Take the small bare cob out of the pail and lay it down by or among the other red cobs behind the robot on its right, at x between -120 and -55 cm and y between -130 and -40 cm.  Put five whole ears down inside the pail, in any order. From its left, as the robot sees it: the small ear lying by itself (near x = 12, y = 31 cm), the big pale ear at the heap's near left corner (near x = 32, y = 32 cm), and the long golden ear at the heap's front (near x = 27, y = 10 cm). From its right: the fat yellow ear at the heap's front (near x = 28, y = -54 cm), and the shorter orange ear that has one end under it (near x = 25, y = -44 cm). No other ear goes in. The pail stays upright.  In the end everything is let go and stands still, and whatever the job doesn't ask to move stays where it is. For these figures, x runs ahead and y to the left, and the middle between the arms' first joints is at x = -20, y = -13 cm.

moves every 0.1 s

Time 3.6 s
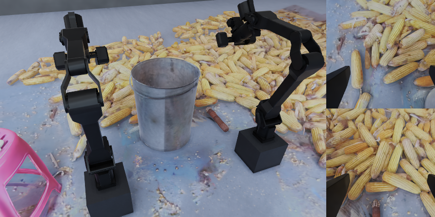C534 R575589515475564573595502531085 L419590460476565572594499533087

R496499500500499500500
R484497499498495499500
R467495498496490498500
R452493494495485498500
R439493489493482497500
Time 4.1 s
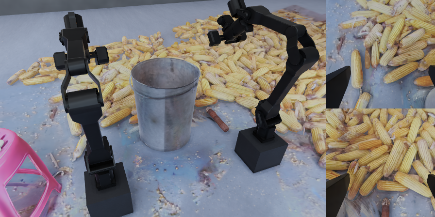C534 R560587513466568565589502545085 L419590460476565572594499533086

R429493481493479495500
R423494472493476494500
R422497464493475493500
R423499455493475493500
R428501447494476493500
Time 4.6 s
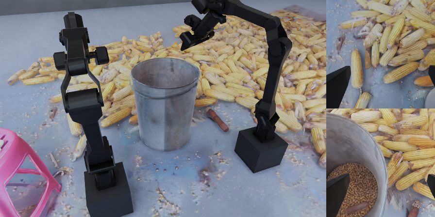C534 R526586497454579541567500574085 L419590460476565572594499533086

R436504444495477492500
R447505445496480493500
R459505450497483494500
R472505461498487495500
R484502476499492497500
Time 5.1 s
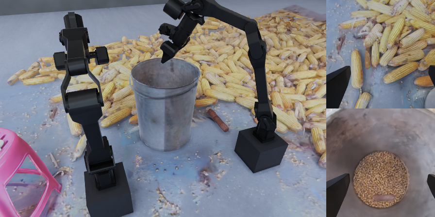C534 R501589470454587519538500592085 L419590460476565572594499533086

R494501492
R499500498
hold
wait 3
R498510502500499497500
R496538508501496487500
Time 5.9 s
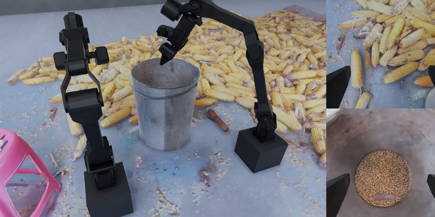C534 R500592469457588518536498593085 L419590460476565572594499533086

R495573512501490474500
R500603515500485463500
R512618512498480457500
R525621508495477455500
R536612502492476457500
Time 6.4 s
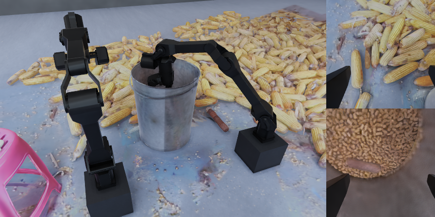C534 R505638474509599512504487599085 L419590460476565572594499533086

R540594498490478462500
R537569497490482470500
R525541497493489481500
R510515499497495492500
R501503500
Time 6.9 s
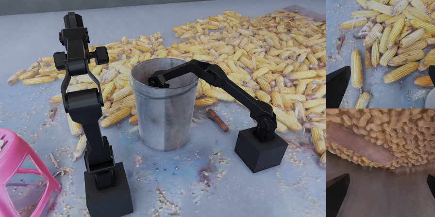C534 R520668474549587508476505597085 L419590460476565572594499533086

hold
hold
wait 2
R502504499500501500500
R505508498
R507510498500502500500
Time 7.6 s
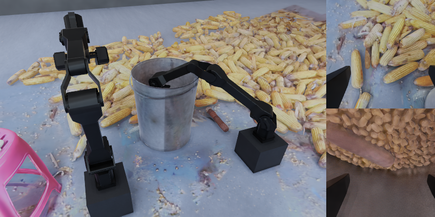C534 R521670473549587508476505597085 L419590460476565572594499533086

R507510498
R506510499500502500500
R505510499
R503511499
R502512499
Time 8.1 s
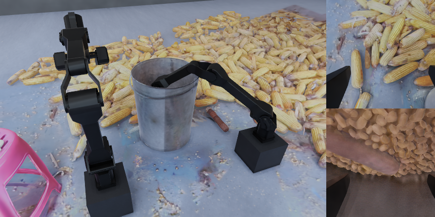C534 R524675473549587507478504597085 L419590460476565572594499533086

R500511500
R500510500
R500507500
R501504500
R496502501500497502495
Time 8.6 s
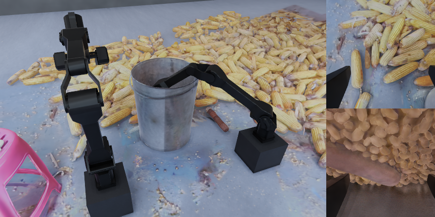C534 R524679473549587507478504597085 L419590460476565572594499533086

R490501503501494504495
R487501504501492505495
R487500504501491505500
R486500504501491506500
R486500503501491506500
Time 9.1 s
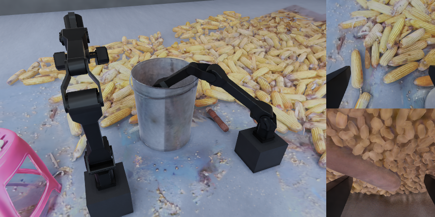C534 R519679474541590513466502594078 L419590460476565572594499533086

R487501502499491506500
R488500502499491506500
R492500502499493504500
R492500501498494505491
R491500501497493506491
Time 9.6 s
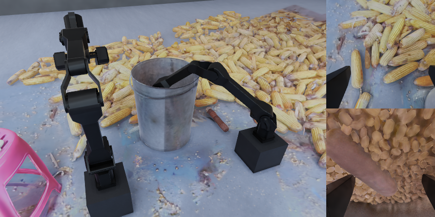C534 R513680475529594516452500588069 L419590460476565572594499533086

R491500501496492507500
R495500501498495504500
R497497498495494506494
R498494497492491509494
R500491496490489510491
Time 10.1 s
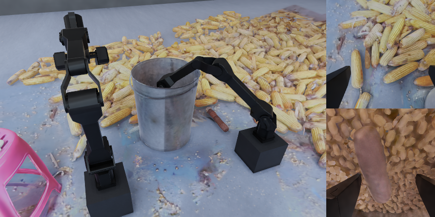C534 R510678474515598508441502581061 L419590460476565572594499533086

R503490495490491508500
R505490494490493506493
R506490495491494505500
R504494497494497503500
R502498498
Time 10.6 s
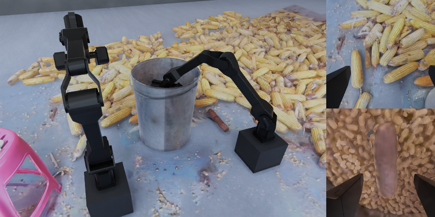C534 R512674472507600495433508574055 L419590460476565572594499533086

hold
hold
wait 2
R499503498501499500495
R497506496501498499495
R495508495501498499492
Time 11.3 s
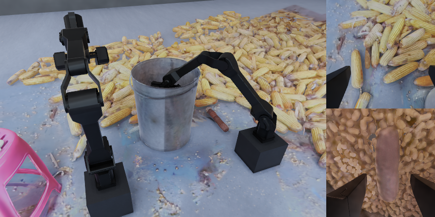C534 R512675471508600496432508573048 L419590460476565572594499533086

R496509496501498500500
R497509497501499500495
R499510498
R499509500
R499507500
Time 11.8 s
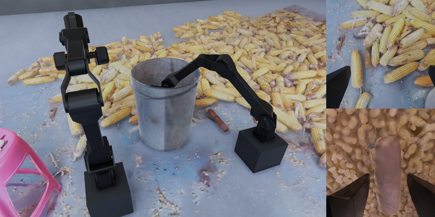C534 R511679470508600497431507572041 L419590460476565572594499533086

R500505500
R501505499
R501505499500499499495
R502504500500499499495
R501504499499500499491
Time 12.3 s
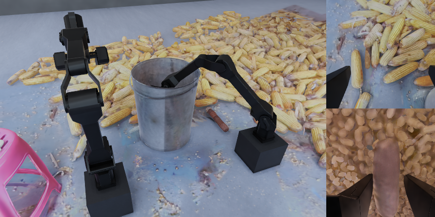C534 R510680470507600498431506572034 L419590460476565572594499533086

R502503499499500499491
R502502500499500499495
R502503500500500499491
R502503499500500500495
R502503500500500499491
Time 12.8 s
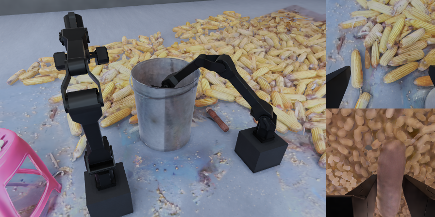C534 R510680470506600498431506572024 L419590460476565572594499533086

R502503499499500499491
R502503500499500499495
R503504499500500499491
R502503499500500499495
R503504499500500499495
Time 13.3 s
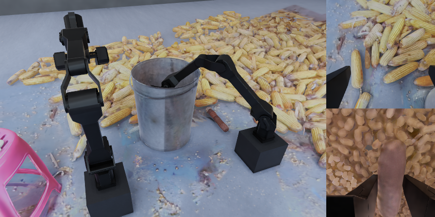C534 R510680470507600498431506572023 L419590460476565572594499533086

R501498500500500499495
R501494500499500499505
R498491500
R498489500
R497488500
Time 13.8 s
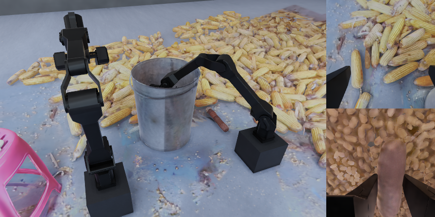C534 R510677470508600497431508572023 L419590460476565572594499533086

R497488500
R497488500
R497488500
R498492500
R499497500
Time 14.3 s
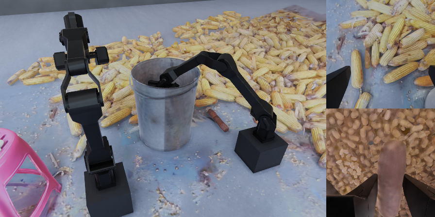C534 R509672470508600497431508572023 L419590460476565572594499533086

hold
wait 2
R490483503500504506500
R467434512499514521500
R450371519496524538500
R466401513497517528500
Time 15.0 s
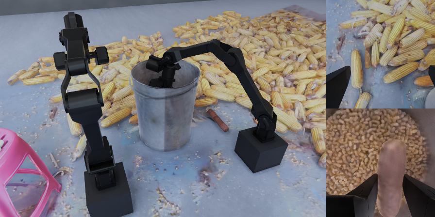C534 R495642475476597496448491585023 L419590460476565572594499533086

R480380507495516532500
R494344497492516539500
R499375498494512531500
R513400490495507525500
R515429488495504517500
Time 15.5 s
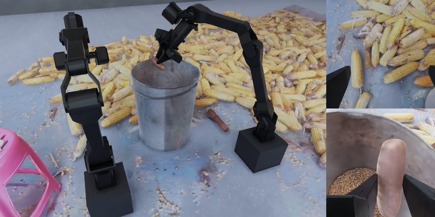C534 R492588475433574496474482595023 L419590460476565572594499533086

R511451493497503512500
R504486497500500503500
R499505501
hold
hold
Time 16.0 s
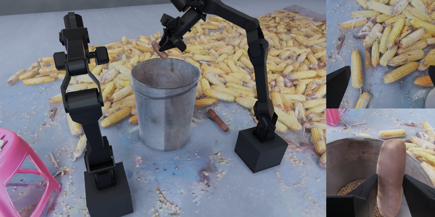C534 R494579473428569496477482596023 L419590460476565572594499533086

hold
R501500502
R504500508501502500500
R508501517502504500500
R514501525503505499500
R519501533504506498500
R525501540505508498500
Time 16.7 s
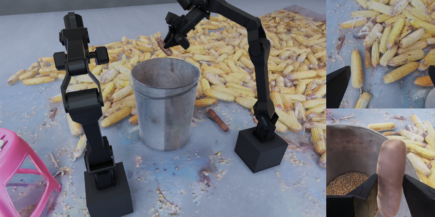C534 R500579485429570504484478596023 L419590460476565572594499533086

R531502545506509497500
R539504551507511496500
R546503554508512496500
R554502555508512495500
R563502555508513493500
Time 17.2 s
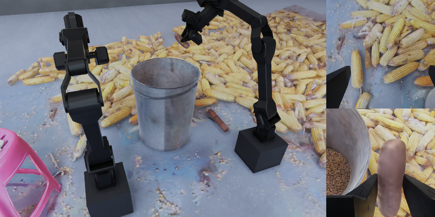C534 R523581512437573526501467594023 L419590460476565572594499533086

R571503553507514492500
R580504551507516491500
R588504546507516490500
R595504539506517489500
R601503531505517488500
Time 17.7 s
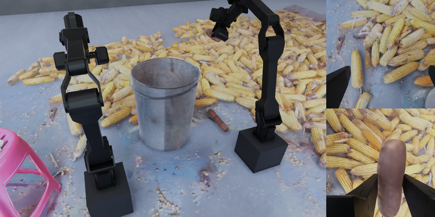C534 R565583536459577549519454587023 L419590460476565572594499533086

R606504522503517488500
R610503511502517487500
R613504500501518486500
R613504489500518486500
R612504477498518487500
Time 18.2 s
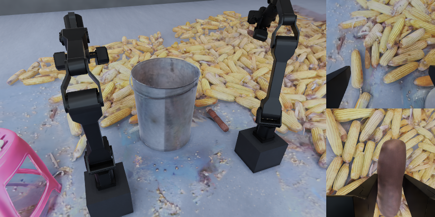C534 R622584539494581558533446578023 L419590460476565572594499533086

R609504465496518487500
R604503453494517487500
R599504444493517488500
R591502435492517489500
R582502427491517490500
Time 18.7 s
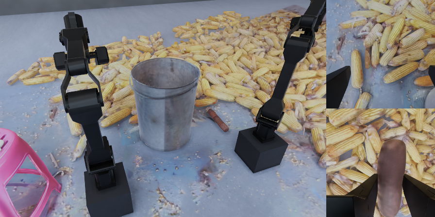C534 R672586513526585547544447572023 L419590460476565572594499533086

R572503420490516492500
R562502416490516493500
R552502413489515495500
R541502413489514496500
R532502412489514497500
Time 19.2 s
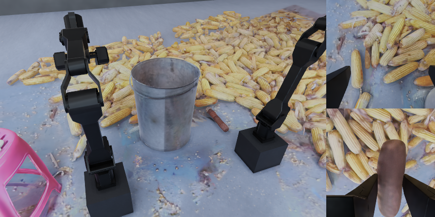C534 R701587471543587523557454568023 L419590460476565572594499533086

R523503414489513498500
R515502417490512500500
R508502421490512501500
R502500427491511501500
R497501434492510501500
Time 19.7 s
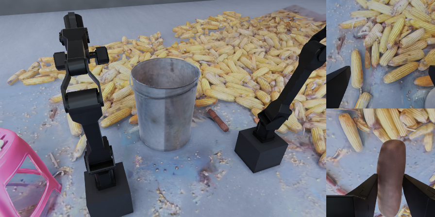C534 R707587431546589499570464562023 L419590460476565572594499533086

R494501441493509502500
R491501447494508502500
R491500455495506502500
R491500463495505502500
R492500471496505502500
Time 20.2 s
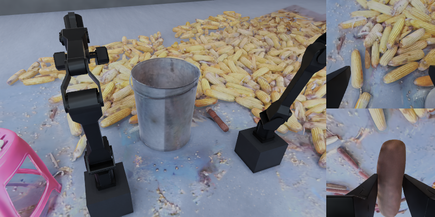C534 R704588408542590486578472556023 L419590460476565572594499533086

R494500480497503501500
R496500489
R498500496
hold
hold
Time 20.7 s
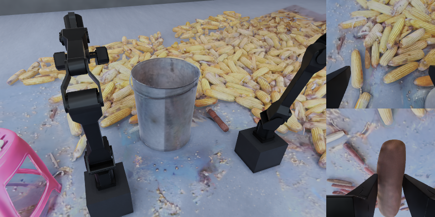C534 R702588403541590484579474555023 L419590460476565572594499533086

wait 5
R504504496501502500500
R517517483503505500500
R531536463505510500500
R540557444508514500500
R539574427510517499500
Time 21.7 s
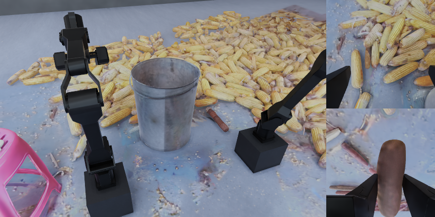C534 R714605387539591485586470540023 L419590460476565572594499533086

R531590414511519498500
R518602407511521498500
R502608406511521497500
R486607413511521497500
R475600427510519496500
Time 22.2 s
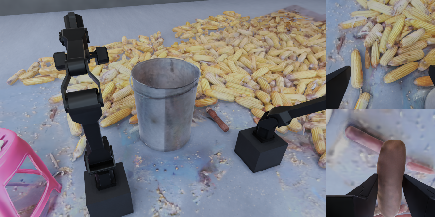C534 R716657343538592488593462501023 L419590460476565572594499533086

R470587443508516496500
R472567460506512497500
R481541477504507498500
R492517492502503499500
R500503499
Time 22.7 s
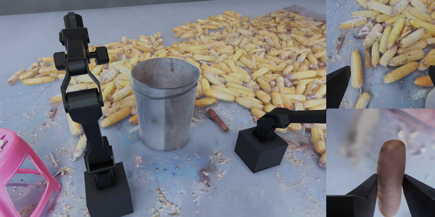C534 R707680329539591489590459484023 L419590460476565572594499533086

hold
hold
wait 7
R502504500
R504508500
R504511499
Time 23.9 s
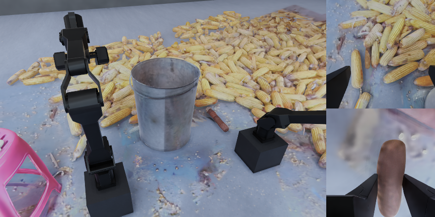C534 R708682330539591490590460483024 L419590460476565572594499533086

R505510499
R505509499
R504509498
R504508498
R504508498
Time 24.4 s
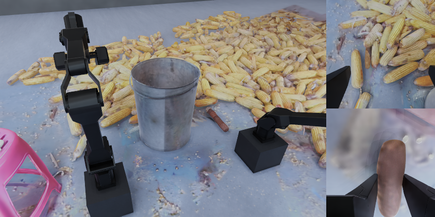C534 R710687329539591490590460483024 L419590460476565572594499533086

R504505498
R502504499
R501501499500500500514
R501500499500500500512
R501499499500500500508
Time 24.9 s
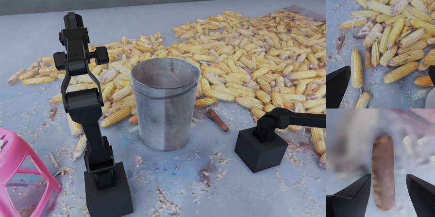C534 R711689329539591490590460483037 L419590460476565572594499533086

hold
hold
hold
hold
R498494500500500500508
R497489501500500500508
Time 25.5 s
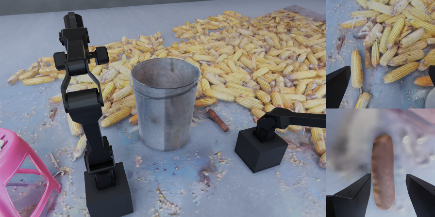C534 R710687329539591490590460483041 L419590460476565572594499533086

R497486501500500500513
R497486502500500500508
R497487502500499500514
R497486501499499500508
R497486501500500500513
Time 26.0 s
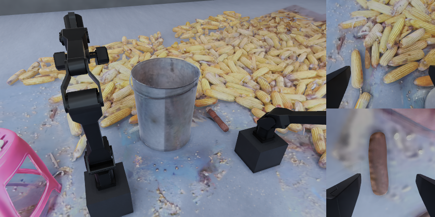C534 R709680330539591490590459484061 L419590460476565572594499533086

R497486502500500500508
R497492501500500500506
R499497500
hold
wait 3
R504495508501500501500
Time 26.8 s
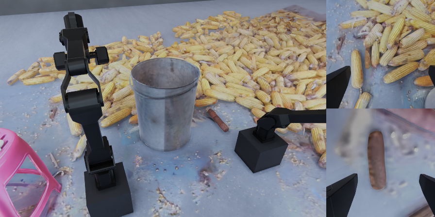C534 R708677330539591490590460483068 L419590460476565572594499533086

R515482531504499501500
R527466564508497502500
R532450594511495504500
R525441617513495506500
R510437631514495508500
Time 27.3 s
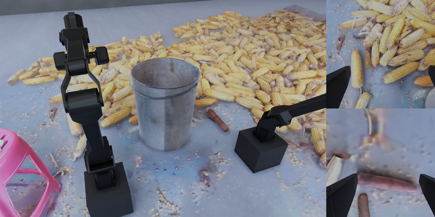C534 R719655370532594506594469484068 L419590460476565572594499533086

R491437635513495510500
R473440630511495512500
R459449613508495513500
R453458591506497511500
R457469565504498509500
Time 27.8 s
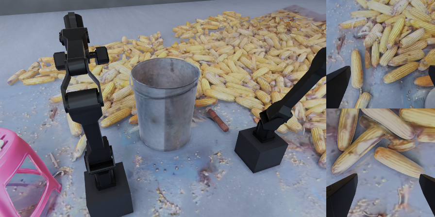C534 R705629422514597520599488488068 L419590460476565572594499533086

R471483537502499506500
R488493514
R497499502
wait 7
R501501503
R503502511500497499500
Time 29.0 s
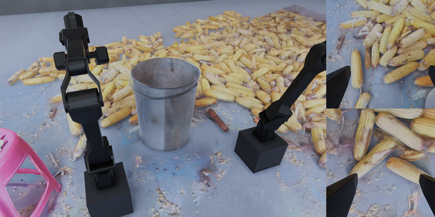C534 R698624432509597522599493489068 L419590460476565572594499533086

R504505523500492499500
R505509536500489500500
R505510548500486500500
R503513558501483500500
R498515568501480500500
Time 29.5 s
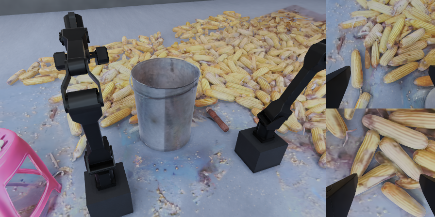C534 R699630454504597524599493512068 L419590460476565572594499533086

R491517578500478500500
R483518584500476500500
R474520589501475500500
R464522591501474500500
R453523591501473500500
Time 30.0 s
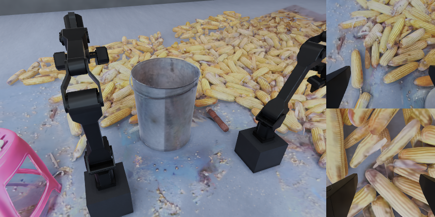C534 R685640497494597524585492552068 L419590460476565572594499533086

R441523588501472500500
R431525582500472500500
R423524575501472500500
R416524567501473500500
R412524556501474500500
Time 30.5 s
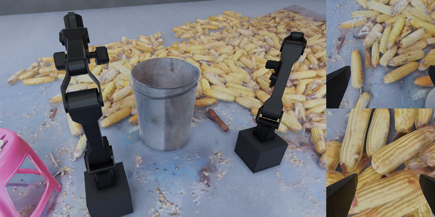C534 R647652533483597520551491586068 L419590460476565572594499533086

R412522546501476500500
R413522535500477500500
R418519526500480500500
R425517517500482500500
R435515511500485501500
